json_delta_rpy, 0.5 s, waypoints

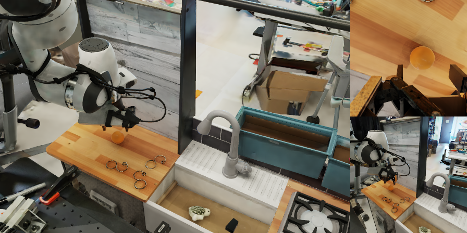R 588 262 180, 18 12 -98, -56 83 0, 68. Camera 80 -349 882, 61 45 -65, 60 -80 0

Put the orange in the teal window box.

{"arm": {"position": {"x": 5.2, "y": 3.0, "z": -48.7}, "rotation": {"roll": -0.1, "pitch": 0.5, "yaw": 0.4}, "grip": 0.76}}
